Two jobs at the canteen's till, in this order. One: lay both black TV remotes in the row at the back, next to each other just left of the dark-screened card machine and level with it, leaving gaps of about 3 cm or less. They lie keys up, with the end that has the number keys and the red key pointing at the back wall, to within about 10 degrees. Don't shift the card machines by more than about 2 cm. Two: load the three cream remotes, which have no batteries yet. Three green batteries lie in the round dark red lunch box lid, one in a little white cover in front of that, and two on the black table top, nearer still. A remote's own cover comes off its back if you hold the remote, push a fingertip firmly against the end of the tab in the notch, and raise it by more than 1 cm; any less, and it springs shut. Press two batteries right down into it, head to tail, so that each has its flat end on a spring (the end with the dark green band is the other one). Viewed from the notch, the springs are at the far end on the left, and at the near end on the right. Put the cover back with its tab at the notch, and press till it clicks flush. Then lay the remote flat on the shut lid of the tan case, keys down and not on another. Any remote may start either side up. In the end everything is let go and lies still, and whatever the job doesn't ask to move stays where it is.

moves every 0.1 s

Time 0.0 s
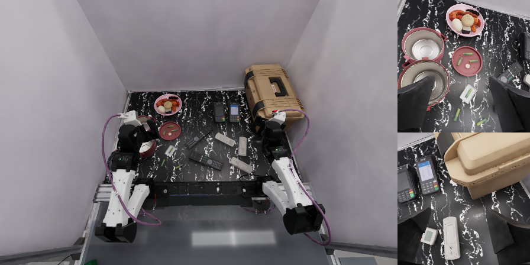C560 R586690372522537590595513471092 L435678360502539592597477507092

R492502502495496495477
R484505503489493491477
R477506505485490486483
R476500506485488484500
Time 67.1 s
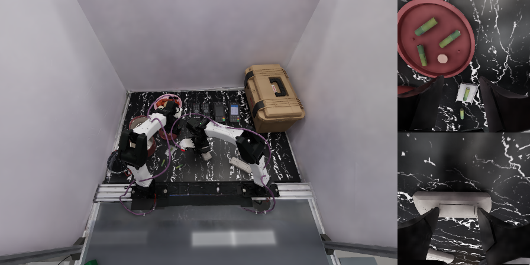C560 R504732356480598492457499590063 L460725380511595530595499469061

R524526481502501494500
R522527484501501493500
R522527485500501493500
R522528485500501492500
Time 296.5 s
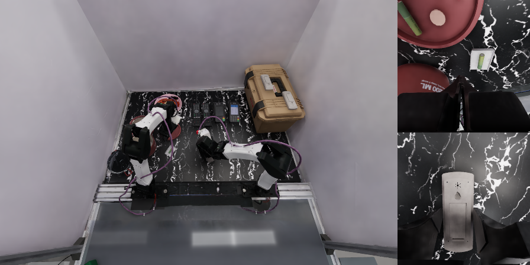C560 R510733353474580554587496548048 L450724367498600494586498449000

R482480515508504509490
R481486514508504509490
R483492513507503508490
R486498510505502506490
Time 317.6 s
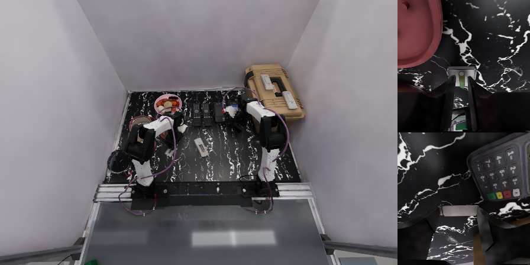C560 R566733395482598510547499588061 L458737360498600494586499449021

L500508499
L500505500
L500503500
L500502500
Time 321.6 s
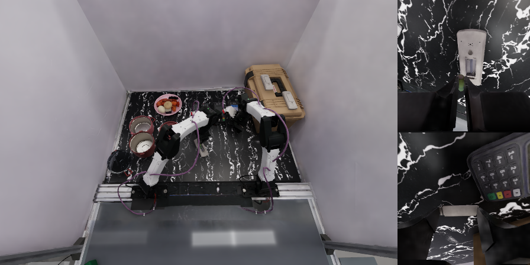C560 R566733395482598510547499588061 L500723362475597507591521535009

L501501505509488507492
L499500503507493506492
L497499504506496505492
L495499505505498504492
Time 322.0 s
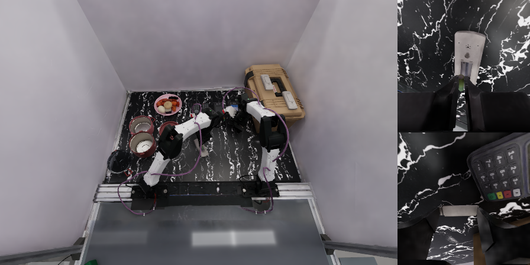C560 R566733395482598510547499588061 L502726363471595508586522545009

L494502505504500504492
L494505504504500504492
L494506504503501504492
L495504505504501504492
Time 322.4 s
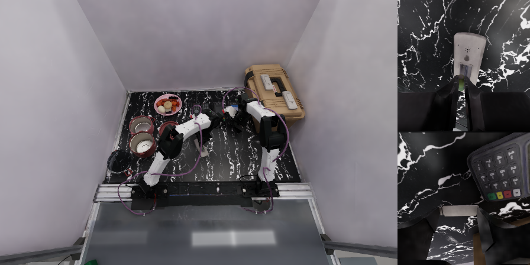C560 R566733395482598510547499588061 L501728362471595508586522546009

L495500505504501504492
L494499504504501504492
L494498504503501505492
L494497503503501505492
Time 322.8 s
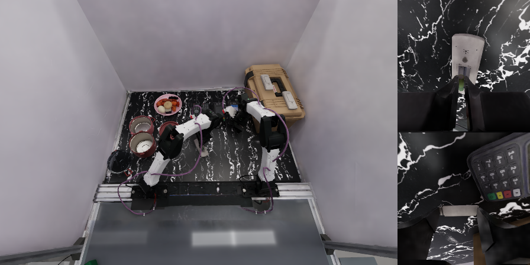C560 R566733395482598510547499588061 L502729363471595509586522546009

L494496504503501504492
L495495503503501504492
L496495502502501503492
L497495500
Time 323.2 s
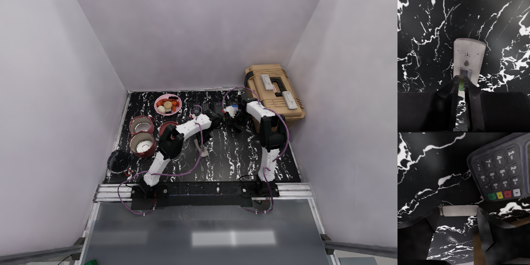C560 R566733395482598510547499588061 L500729364468594511586524546009

L499495500
L500496500
L500498500
hold
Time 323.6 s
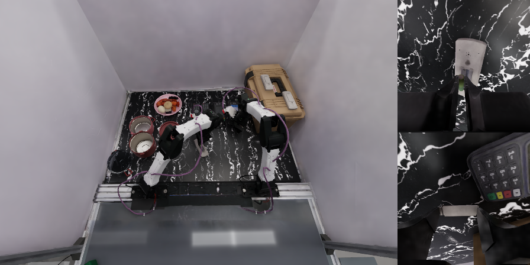C560 R566733395482598510547499588061 L500728364467594512586524546009

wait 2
L500502499
L500504499
L501505499
L501507499
L501508498
L501510498
L500512498
L500514498
L501512499
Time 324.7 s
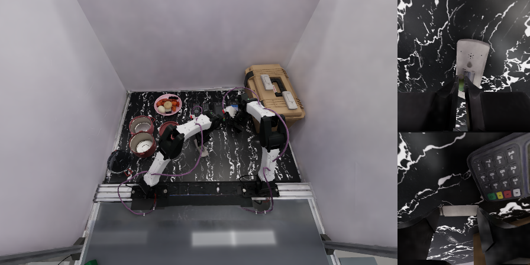C560 R566733395482598510547499588061 L499730363466593511585526545009

L502508500
L503505501
L503504499
L503504497
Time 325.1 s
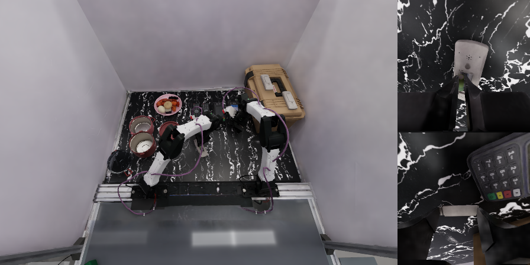C560 R566733395482598510547499588061 L499731363466593511585526545009

L503504495
L504504494
L504502496
L503501498
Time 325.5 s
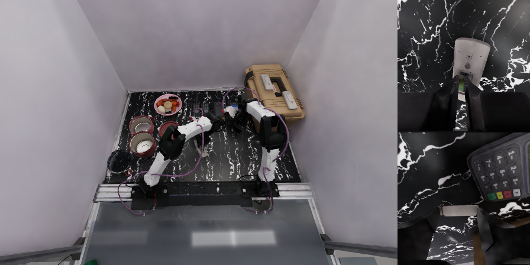C560 R566733395482598510547499588061 L500733361465593511585527545009

L503499499501499497492
L503499500501499497492
L503499500501499497492
L503499500501500497492
L502498500
L502498500
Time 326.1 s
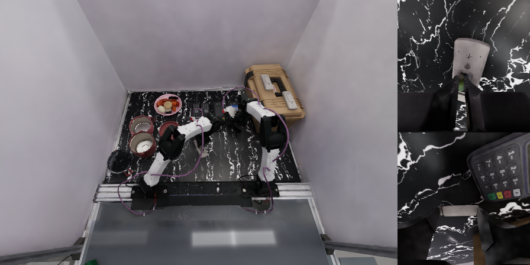C560 R566733395482598510547499588061 L500733361466593511585526545009

L502499500
L502499500
L502499500
L502498500
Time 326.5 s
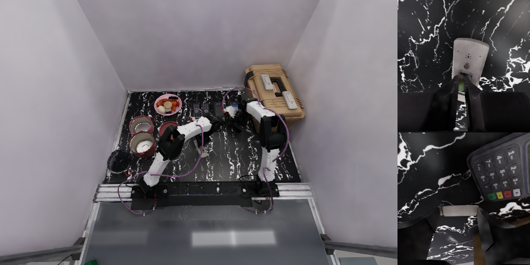C560 R566733395482598510547499588061 L500733361467594512586525545009

L501499500
L501499500
hold
hold
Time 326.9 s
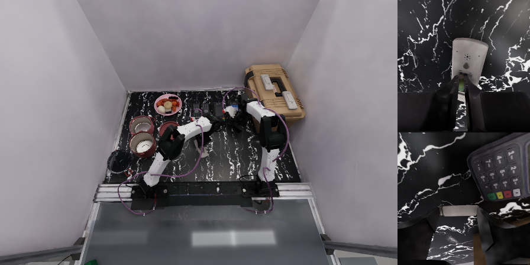C560 R566733395482598510547499588061 L500733361468594511586524546009

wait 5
L500499500500500500514
L500499500500500500506
L500499500500500500505
hold
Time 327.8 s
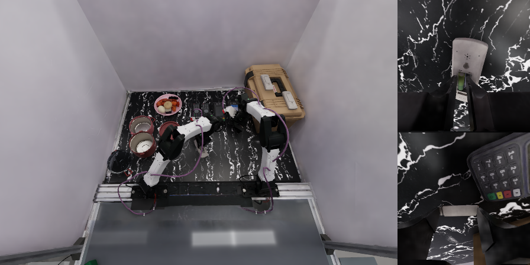C560 R566733395482598510547499588061 L500733361468594511586524546015

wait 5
L501487501502500498500
L503475503505500495500
L503476503505500495500
L502482502504500496500
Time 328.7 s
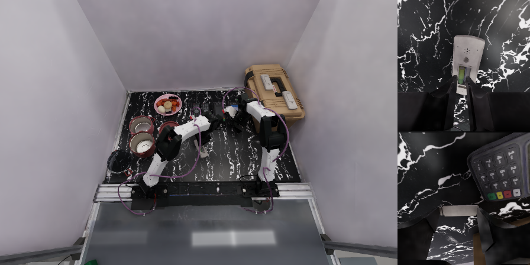C560 R566733395482598510547499588061 L501728362471595514587519546015

L500493501502503493500
L498502501500505490500
L497504501500508485500
L500502505502510481500
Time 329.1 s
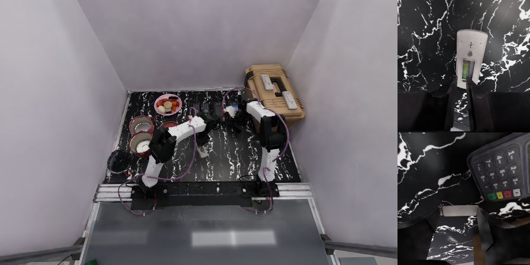C560 R566733395482598510547499588061 L499725360481597516590511543015

L503502509502508484500
L507504510502506489500
L510510509502504494485
L507516505500503498485
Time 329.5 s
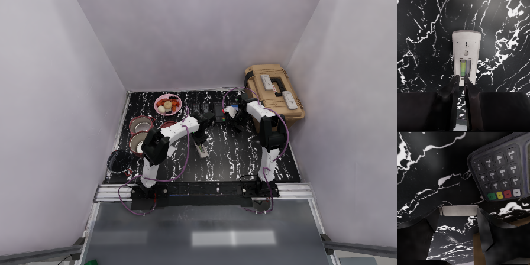C560 R566733395482598510547499588061 L500724361492598519592500539004

L503517503499502499492
L502518503
L501520502
L500519502
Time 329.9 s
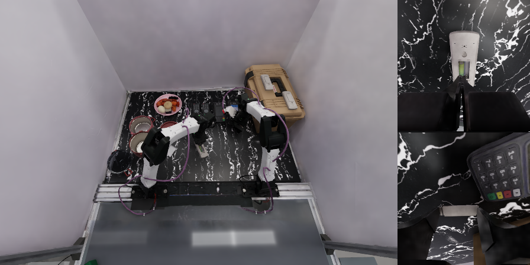C560 R566733395482598510547499588061 L500725361494598519592499538000

L500517503
L500515503
L500514503
L499514502
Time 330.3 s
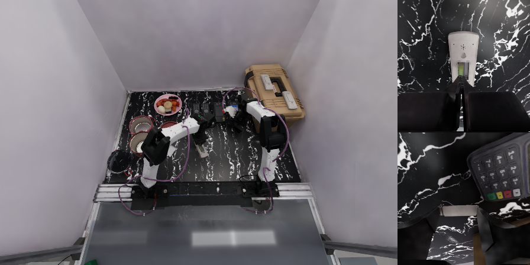C560 R566733395482598510547499588061 L501726361494598519592498538000

L499514502
L499513502
L499510502
L499508501
